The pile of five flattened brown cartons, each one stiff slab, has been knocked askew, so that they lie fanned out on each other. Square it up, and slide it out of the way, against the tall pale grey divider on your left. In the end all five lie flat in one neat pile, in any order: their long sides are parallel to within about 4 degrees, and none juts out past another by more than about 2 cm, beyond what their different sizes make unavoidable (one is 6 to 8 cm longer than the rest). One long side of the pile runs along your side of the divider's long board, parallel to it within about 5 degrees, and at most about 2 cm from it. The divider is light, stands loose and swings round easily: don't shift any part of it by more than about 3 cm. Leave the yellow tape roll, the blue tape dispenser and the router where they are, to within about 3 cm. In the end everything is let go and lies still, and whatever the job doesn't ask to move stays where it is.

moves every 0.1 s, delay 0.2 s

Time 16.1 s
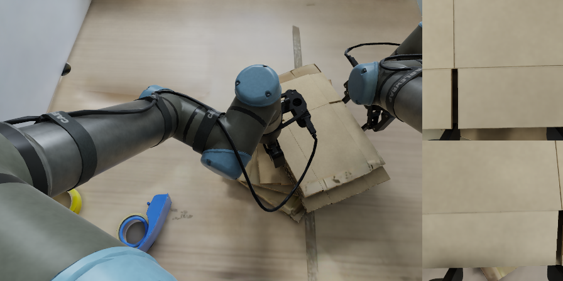C564 R588685354476597492469500595088 L532685336524597508531500405088

R494500496499508500500 L496499514500507500500
R494500496499507500500 L496498513500507500500
R494500497500506501500 L497498512501507499500
R494500497500505501500 L497498511500506499500
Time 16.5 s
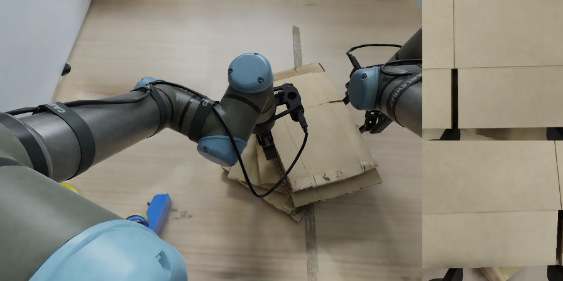C564 R587685354475597495479500598088 L529685341524597505522500402088

R494500497500505501500 L498499510500506499500
R495500497499504500500 L499499507500504499500
R495501498499503501500 L500498507501504499500
R495500498499503501500 L500498506500504499500
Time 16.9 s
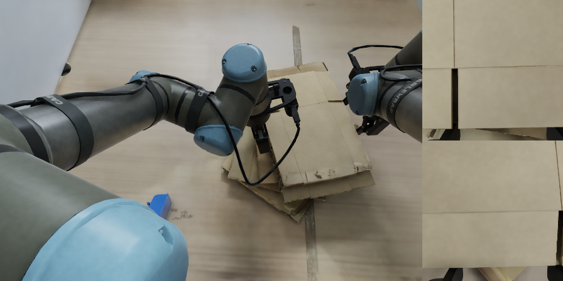C564 R586685353475597497486500599088 L527685345525597503514500401088

R495500498500503501500 L500498507500504499500
R495500497500503501500 L500499506500503499500
R495500498500503501500 L500499505500503499500
R495500498 L501499505500503499500
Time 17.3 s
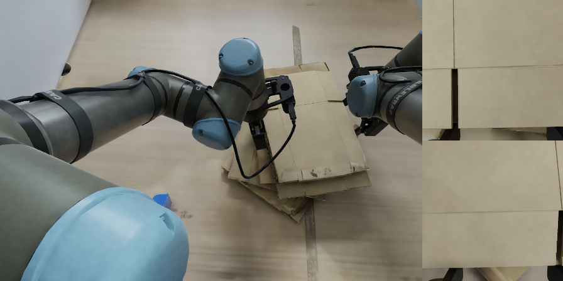C564 R585685353475597498490500600088 L526685347525597502510500400088

R495500498499502500500 L501498505
R496500498500502500500 L501499504501502500500
R496500498 L501498504501502499500
R496500498500502501500 L502498503501503499500
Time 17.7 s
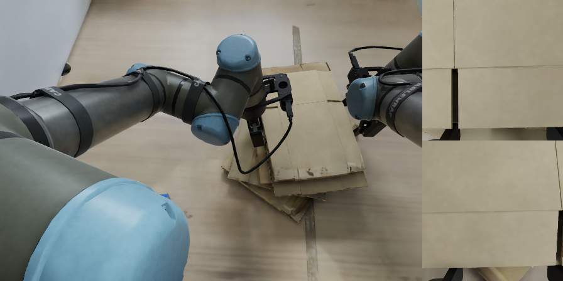C564 R584685353475597498494500600088 L526685349525597501507500400088

R496500499 L502498503
R496500498 L502499503
R496500499499501501500 L501499503500501500500
R496500498 L501499503500502500500
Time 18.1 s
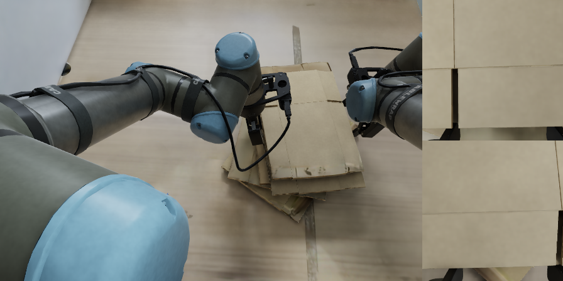C564 R584685352475597499496500600088 L525685350525597502505500400088

R495500498499502501500 L501498503
R495500498 L501499503500502499500
R495500499 L501499503
R496500499500501501500 L502499503500502499500
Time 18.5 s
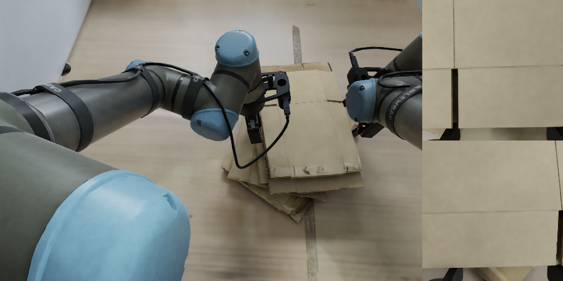C564 R584685352475597499497500600088 L525685351525597501503500400088

R496500499 L502499502
R496500498 L502499502
R496500499 L502499501
R496500499 L502499501
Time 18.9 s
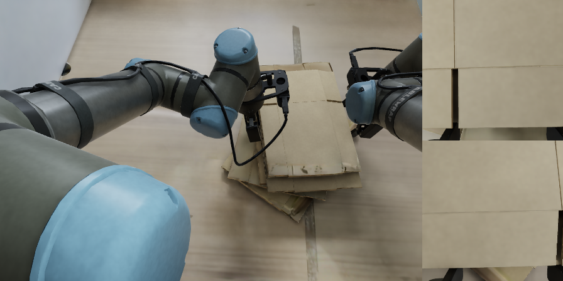C564 R584685352475597500499500600088 L525685352525597500502500400088

R496500499 L502498500
R496500499 L502498500
R497500499 L502498500
R497500499 L503498500
R497500499 L503498500
R497500499 L503498500
R497500499 L503498500
R497500499 L503498500
R497500499 L503498500
R497500499 L503498500
R497500499 L503498500
R495503498500501501500 L501501501500502499500
R494505497 L500503501
R495507498 L500505501
R497507499 L501506500
R503506498 L497504498
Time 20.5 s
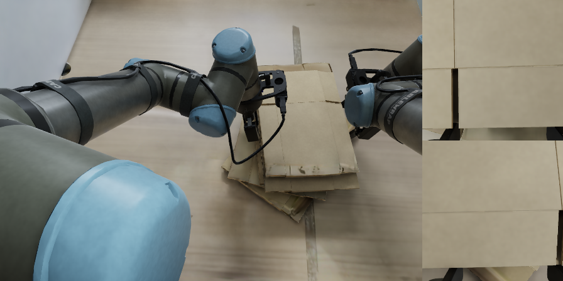C564 R583686352475597501500499600088 L524686352525597500500500400088

R509504497 L493502495
R515502497499499500500 L489500493500499500500
R513502498 L490501494
R507507499 L495506497
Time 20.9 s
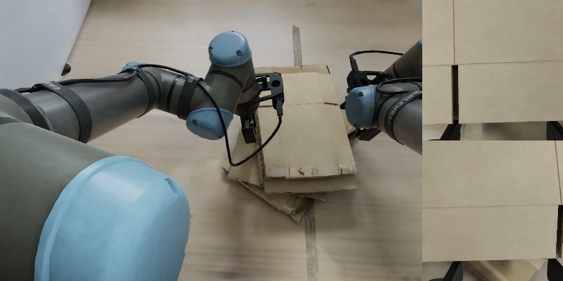C564 R585687351474597500499500600087 L522687351526597500500500400088

R502513499 L499512499
R500518499 L501517499
R500514499 L500514498
R494508499 L506507498
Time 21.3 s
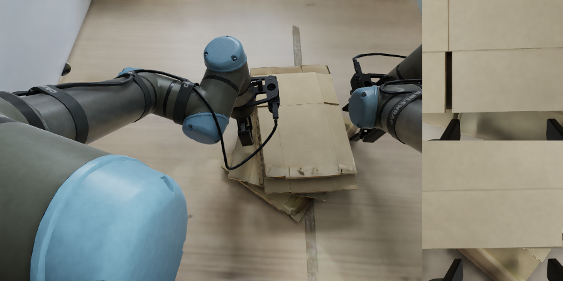C564 R587690351474597500499500600087 L521691351526597500501500400088

R489503499 L512502499
R489502499 L512501499
R494500500 L507499499
R494498500 L506497497
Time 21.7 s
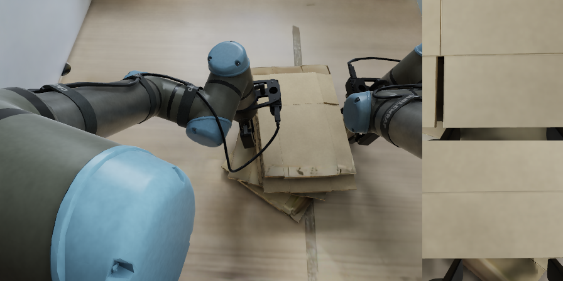C564 R585692351475597500499500600088 L522693351525597500501500400088

R495493500 L506492498
R495489500 L506488497
R491490496500502501500 L503489499500503499500
R488495491500505501500 L500494501500506499500
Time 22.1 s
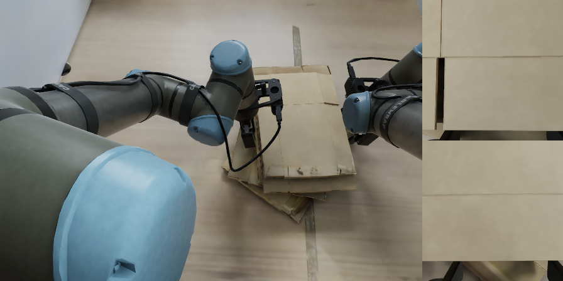C564 R585692350475597499499500600088 L522692351525597500501500400088

R485498487500508501500 L497498502500509499500
R485498488500507501500 L497498502500508498500
R486498489500507501500 L499499501500508498500
R486499491501506501500 L499499500500507499500
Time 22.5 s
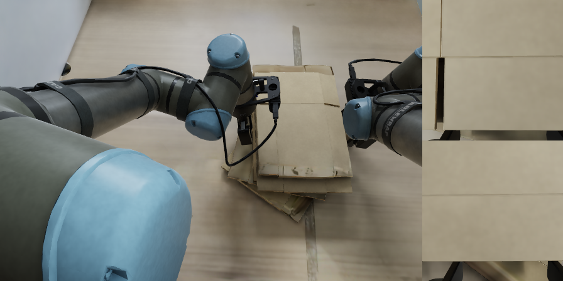C564 R583690347475597501506501600088 L521690352524597499495500400088

R488499491501505501500 L501498500500507499500
R487498493501504501500 L500499499500505499500
R488497494500504501500 L501499500500505498500
R488498494500504501500 L500499499500504499500
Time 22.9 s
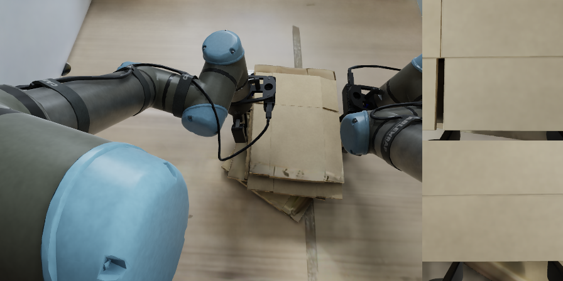C564 R580690343476597503514500599088 L519690353524597497487500401088

R490498496500503502500 L502499498499504499500
R490499497501502501500 L502499498499503499500
R491498498501502502500 L503499499499504499500
R491498497501503501500 L503500498500504499500
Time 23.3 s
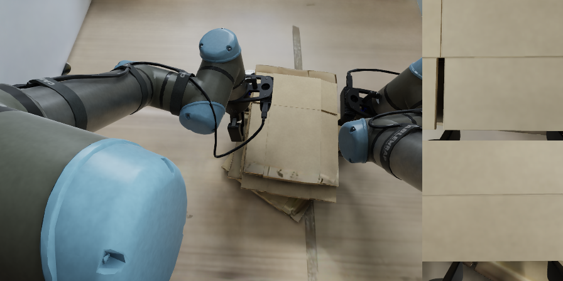C564 R579690341476597504519501598088 L517690353524597496482500402088

R491498498 L503499498500503499500
R490497498500502501500 L502500498500503499500
R491498499 L503499498
R491498498500502501500 L503499498499503499500
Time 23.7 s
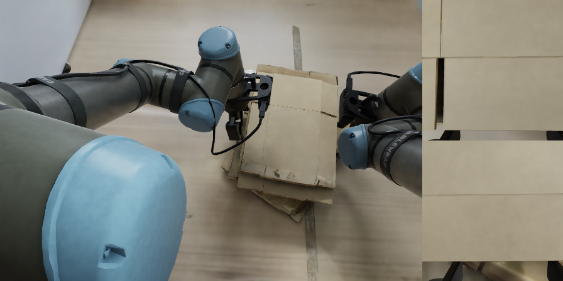C564 R577690339476597505522500598088 L517690354524597495479500402088

R492499499 L503499498
R492498499 L503499498
R493498500501501501500 L504500497500502499500
R492498499 L504500497
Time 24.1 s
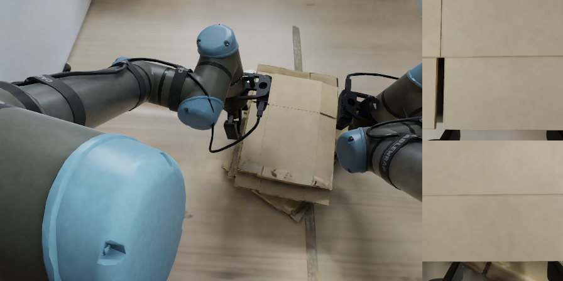C564 R576690338476597505524501597088 L516690354524597494477500403088

R493498500 L504500498
R492497500501501501500 L503500497499502499500
R492497500 L503500498
R492498500 L503499498
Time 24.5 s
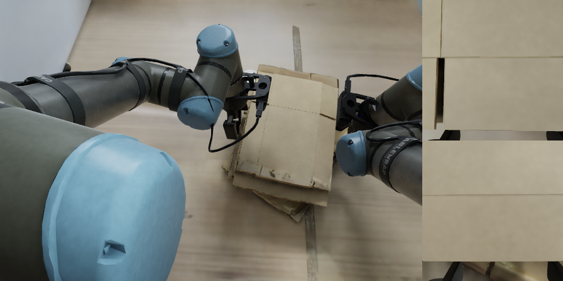C564 R576690337476597506526500597088 L516690354524597494475500403088

R493498500501501501500 L504500497500502498500
R493498500 L504499497
R493498499500502501500 L504499497500503498500
R494498500 L504498497
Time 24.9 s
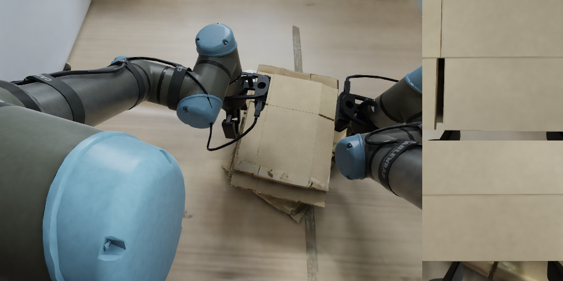C564 R575690337476597507527500596088 L515690355524597494474500404088

R494498501 L505499497
R495498502 L505499497
R495498502 L505499497
R495498502 L505499497
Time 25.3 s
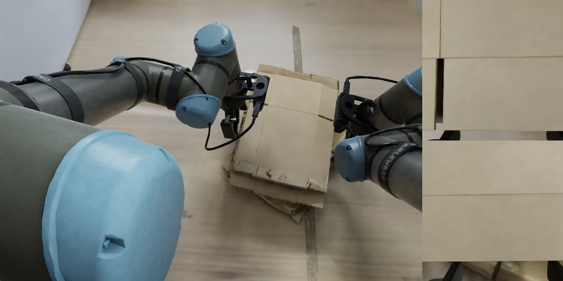C564 R575690336477597507529500596088 L515690355524597494472501404088

R495498502 L505499497
R495498502 L505499497
R495498502 L505499497
R495498502 L505499497
R495498502 L505499497
R495498502 L505499497
R495498502 L505499497
R495498502 L505499497
R496498502 L505499497
R496500502 L505501497
R496502502 L505504497
R497505502 L504506497
R497506501 L504507497
R503504500499499497500 L499505499499500501500
R509502500498500492500 L495503501500500503500
R514501500497500489500 L491501503500500504500
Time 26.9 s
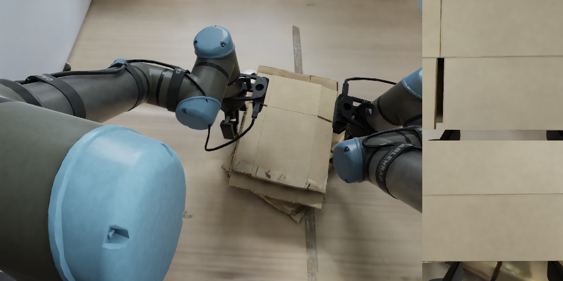C564 R575692336477597506529500596088 L515692355524597493472501404088

R513501500498500491500 L491501504501500504500
R507503500498500494500 L495504502
R502506500499500495500 L498509500501500502500
R499508500499500496500 L500511499500501502500
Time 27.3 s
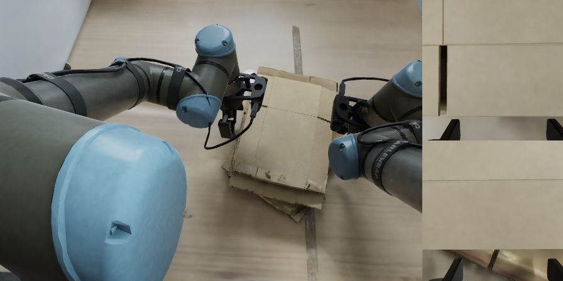C564 R579692336488599503528500596087 L512692356520598494472500404088

R499508500499500496500 L501511498
R500508500499500497500 L501509499500500502500
R500507500499500497500 L501508499
R500505500 L500506498
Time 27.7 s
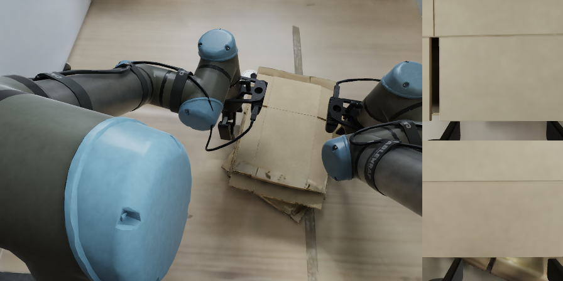C564 R579695336493600502528500596087 L512696357518598495472500404088

R498503500 L502504497
R496502501 L504502497
R495501501 L506501497
R495501502 L505500498
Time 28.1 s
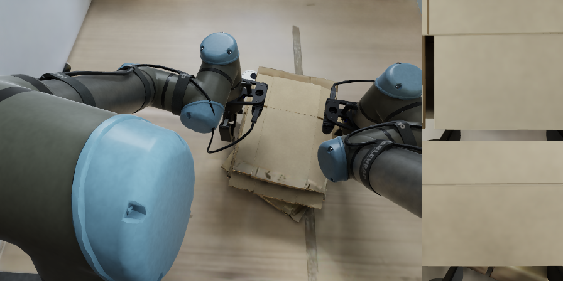C564 R578696336495600502528500596087 L512697356517598495472500404088

R496500502 L505500499
R496500502 L504501498
R497500501 L504501498
R497500500 L504500498
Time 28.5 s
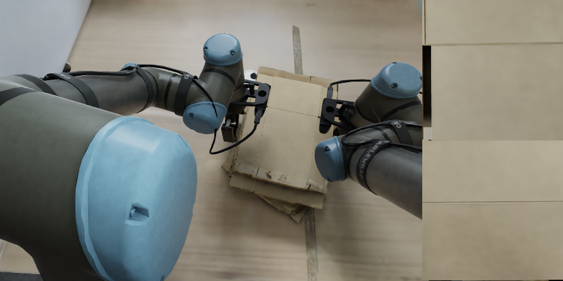C564 R577696337495600502528500596087 L514697356517598495472500404088

R497499501 L504500498
R497494501 L504495498
R497489501 L504490498
R497490501 L504490498
R497495501 L504494498
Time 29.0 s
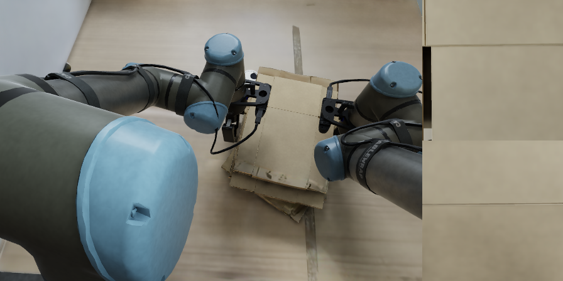C564 R577695337495600501528500596087 L514697356517599495472500404088

R497499501 L504498498
R497499501 L504498498
R497499501 L504499498
R497499501 L504499498
R497499501 L504499498
R496499501 L504499498
R497499501 L504499498
R497499501 L504499498
R497499501 L504499498
R497499501 L504498498
R497499501 L504498498
R497499495500504500500 L507499501500505500500
R497499490500508500500 L510499503500508500500
R497499486500510501500 L512499505500511500500
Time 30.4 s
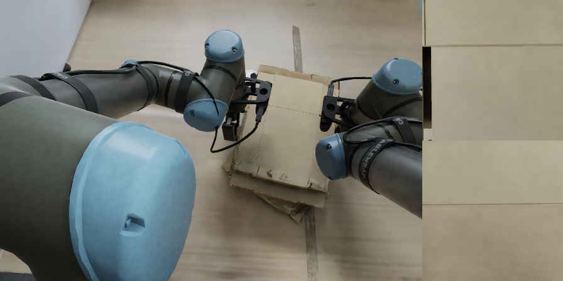C564 R577694336496600501529500596087 L514695356516599495472500404088

R497498488501509501500 L511500503500509499500
R497498493501505501500 L508500501500506499500
R497499493501505501500 L508500500499506499500
R497499493500505501500 L509500500499506499500
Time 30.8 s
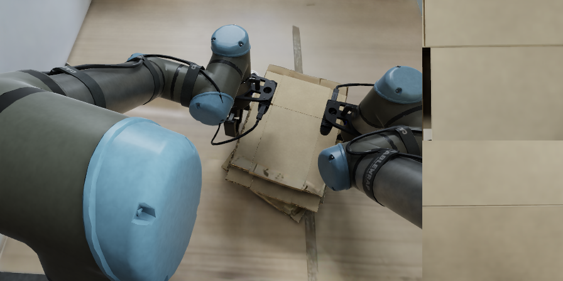C564 R577694332496600502539500592087 L516695358515599494462500408088

R497499491500507501500 L510500501499508499500
R497499493500506501500 L509501501500507500500
R497499493501506501500 L510500500500506500500
R497499494501505501500 L508501500500505500500
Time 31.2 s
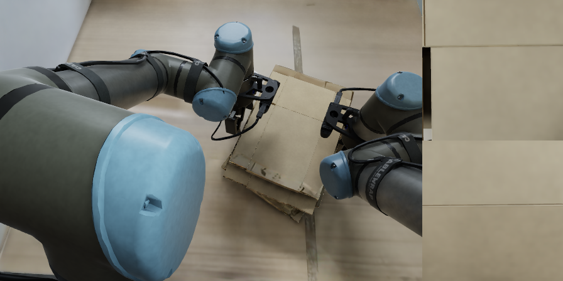C564 R577694329496600502545500589087 L518695359515599492455500411088

R496498495501504500500 L507500499499504499500
R497499497500503500500 L507500499499505499500
R497499497500503500500 L507500499499504499500
R497499497500504501500 L508501499500504499500
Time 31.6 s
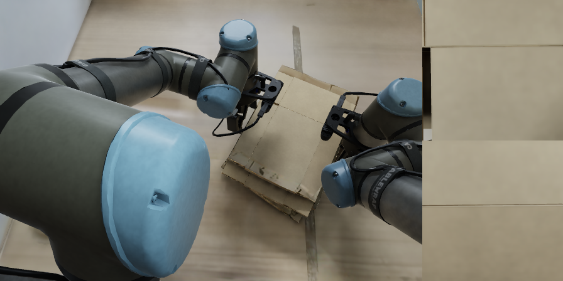C564 R577694326496600502551500586087 L520695360514599492450500414088

R497499496501504501500 L507501498499504500500
R497499497501503501500 L507500498500504500500
R496498498 L506500498499503500500
R497498499500502501500 L505501498
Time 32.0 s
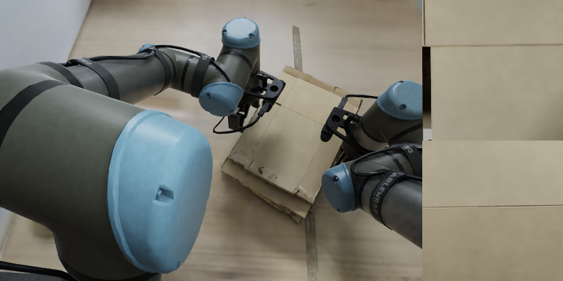C564 R577694324496600502555500584087 L521695361514599491446500416088

R497499499 L506501498499503499500
R497499498500503501500 L506500498500503499500
R497499498 L506500498500503499500
R497499499 L506500497
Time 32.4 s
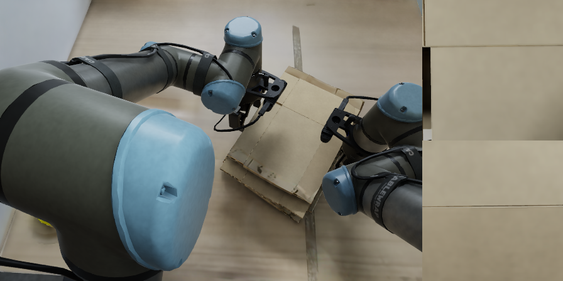C564 R576694323496600502557500582087 L522695361514599491444500417088

R497499499501502500500 L506501498499503500500
R497499499 L506500498
R497498499501502501500 L505500498499503500500
R498499499500502501500 L505500497
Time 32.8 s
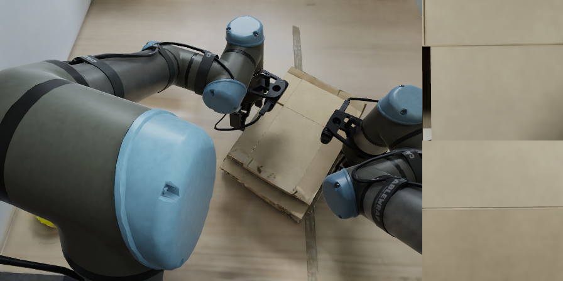C564 R576694322497600502559500581087 L523695362514599490441500419088

R497499499 L505501498500503499500
R497499499 L505501498
R497499500 L504501498
R498498501 L503501497
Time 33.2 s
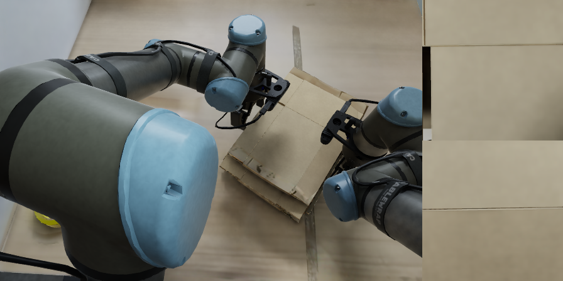C564 R576694321497600502561500579087 L524695362514599490439501421088

R498499501 L503501497
R498499501 L503500497
R498499502 L503500497
R498499502 L503500497
R498499502 L503500497
R498499502 L503500497
R498499502 L503500497
R498499502 L503500497
R498499502 L503500497
R498499502 L503500497
R498499502 L503500497
R498501502 L503502497
R498503502 L503505497
R498505501 L503507497
R498506501 L502507497
R501505499505501506500 L498504500497501497500
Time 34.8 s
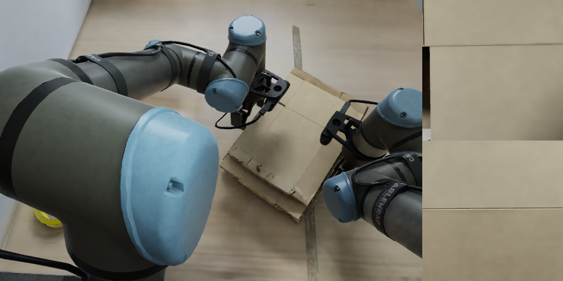C564 R576694321497600502561500579087 L524696362514599490439501421088

R504503496509501512500 L494502503495501495500
R504507497509500513500 L496505502495500495500
R502512499506500509500 L499509500497500497500
R499517501504500506500 L502513498498500497500
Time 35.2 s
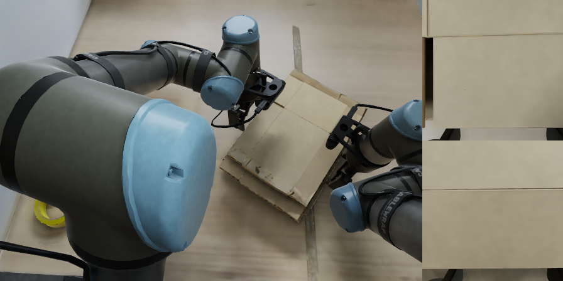C564 R577696320486598511561500579087 L522697363518597486439500421088

R500513499504500505500 L500511498
R495508503502500503500 L505507495
R491503506 L509502491
R492499506 L509501492
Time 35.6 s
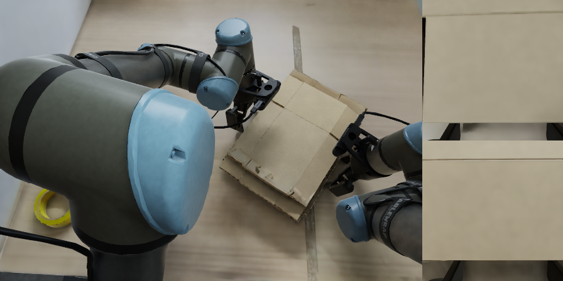C564 R576700321480597516561500579087 L523701363521597484439500421088

R496496503 L505500495
R500500500 L500500500
R500500500 L500500500
R503506498 L499504500
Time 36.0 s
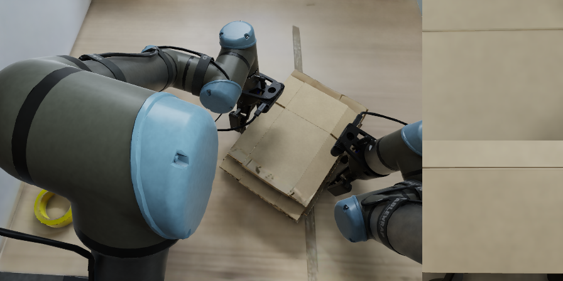C564 R575701322480597515561500579088 L525701362520597485439500421088

R503505498 L500505499
R501504499 L500504499
hold
hold
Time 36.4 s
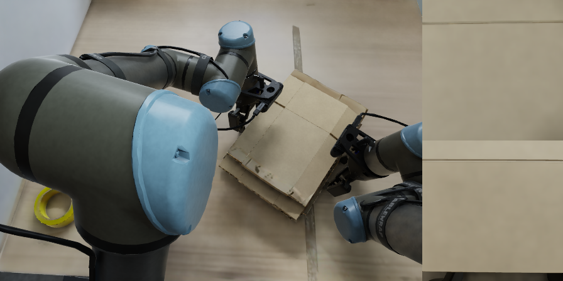C564 R575702321479597516561500579087 L525702362520597484439500421088

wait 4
R499499501 L500500498
R499497502499500499500 L501500497
R498496502 L501499497
R498495502 L502498498
R498495507501496500500 L496497496500496500500
R497495511501493500500 L490496494500492500500
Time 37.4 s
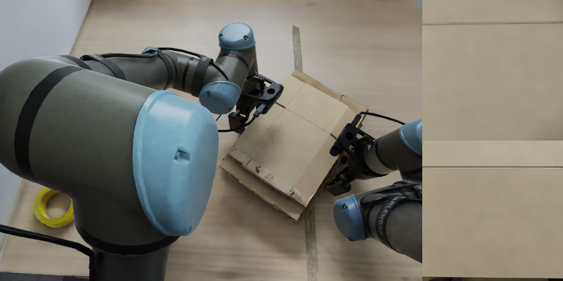C564 R575701321480597515561501579087 L525702361520597484439500421088

R497495515501490501500 L486495493500490500500
R496496513500491501500 L487495494500491500500
R497497514500490501500 L488496493500491500500
R496498514501490500500 L487497493500490499500
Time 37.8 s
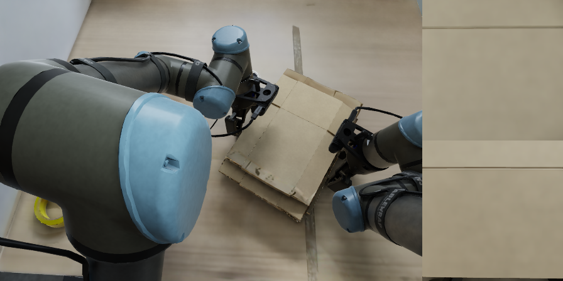C564 R575700324479597513554501584087 L521701359521597486446500416088

R496499515501490500500 L487498492500489499500
R495499513501491500500 L489498494500491499500
R495499513500491500500 L489498493501491500500
R494499514500490501500 L489498493501490500500
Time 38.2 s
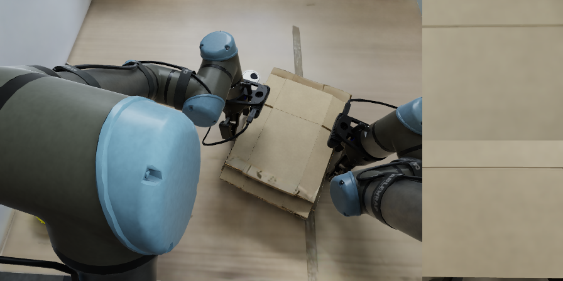C564 R573700329478597510542501591087 L516701356524597489458500409088

R494499516500489501500 L487498491500489500500
R494499513501491501500 L491498494500491500500
R491499510501495500500 L490498498500496500500
R487499507 L488498503
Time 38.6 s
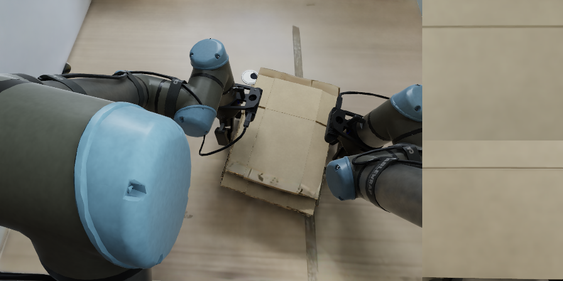C564 R572700333476597507530501595087 L511700353524597492470500405088

R483499507 L484499505
R483499506 L484499504
R483500507 L485499505
R483500507 L485499505
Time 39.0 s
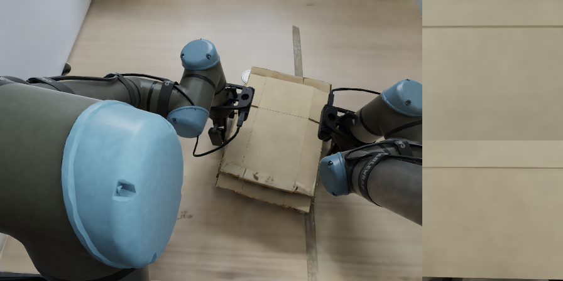C564 R567700335476597506529501596087 L506701355524597492471500404088

R483500507 L485499505
R488499505 L490499503
R489501505 L490500503
R488502505 L489502503
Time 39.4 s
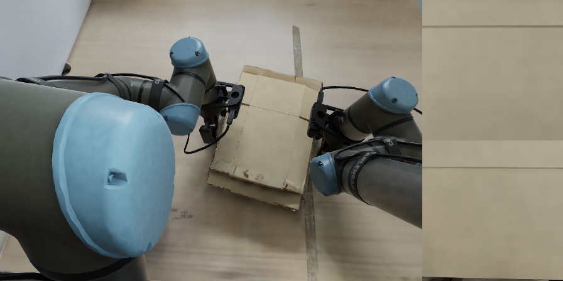C564 R562700337476597506529501596087 L501701356524597492471500404088

R487503506 L487503504
R491502505 L487501504
R495501504 L486498504
R496500503 L484496504
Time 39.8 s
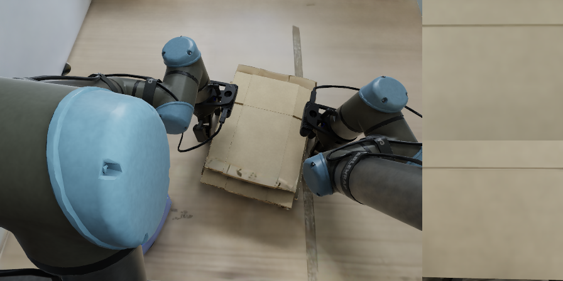C564 R558701338476597507529501596087 L497701358524597492470500404088

R496500503 L486496504
R495500503 L487494503500499499500
R494500503500499499500 L488490503
R493500504 L487487503500499498500
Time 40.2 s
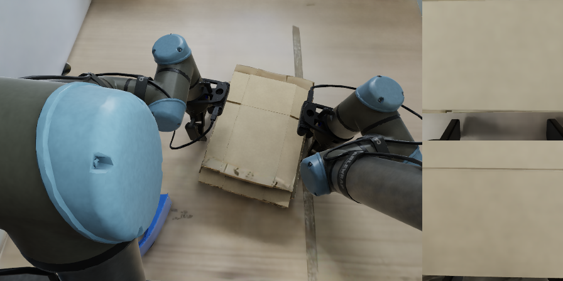C564 R557701339476597507529501596087 L493701359525597492470500404088

R493500504 L488488504500499498500
R493500503500500499500 L487488504
R493500503 L487488503500499498500
R493500503500499498500 L487487504500499498500
